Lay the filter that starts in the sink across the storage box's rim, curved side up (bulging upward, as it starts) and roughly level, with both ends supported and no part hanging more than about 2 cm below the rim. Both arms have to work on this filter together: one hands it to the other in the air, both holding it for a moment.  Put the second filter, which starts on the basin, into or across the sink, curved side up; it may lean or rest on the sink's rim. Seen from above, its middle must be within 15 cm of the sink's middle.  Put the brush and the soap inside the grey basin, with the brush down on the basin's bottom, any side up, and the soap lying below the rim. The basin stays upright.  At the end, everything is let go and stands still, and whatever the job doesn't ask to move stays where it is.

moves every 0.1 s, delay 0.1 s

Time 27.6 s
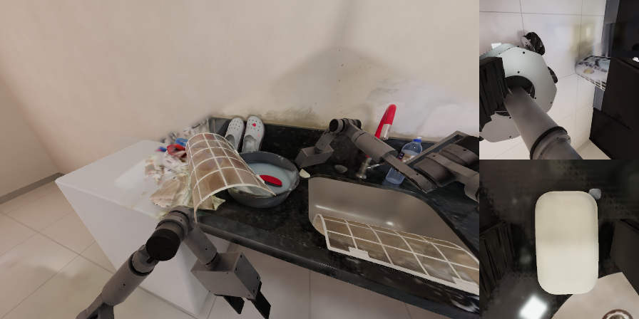C530 R582617423490593536595498532072e610554327 L511631292554581477575441471072e425618283 E500531

R500500500501499500460
R501500500500500499460
R500500500500500500460
R499500500500500500460
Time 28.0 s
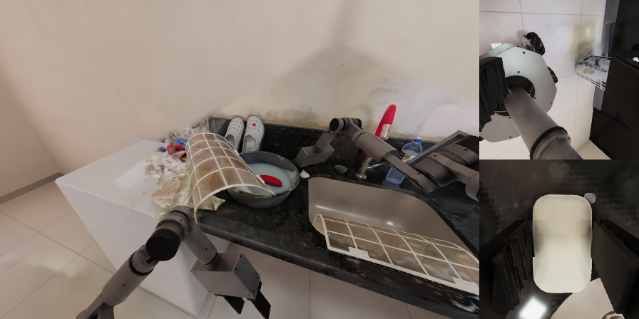C530 R582615423490592537595497532042e610553327 L511631292554581477575441471072e425618283 E500531

R500499500500500500460
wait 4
R494471504503499502490e504489499
R484418508509496507490e514471498
R483407506511495508490e517468496
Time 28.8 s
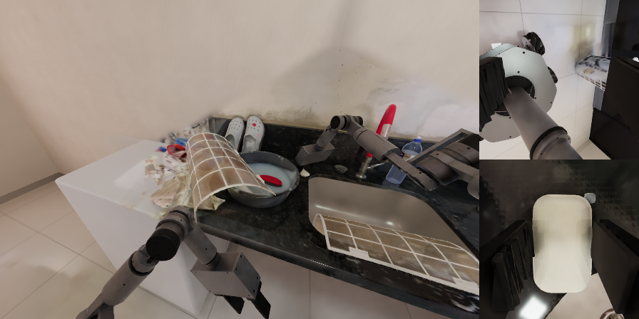C530 R580607423487591539594499534042e611552327 L511631292554581477575441471072e425618283 E500531

R494452502506498504490e511484497
R500489500
hold
hold
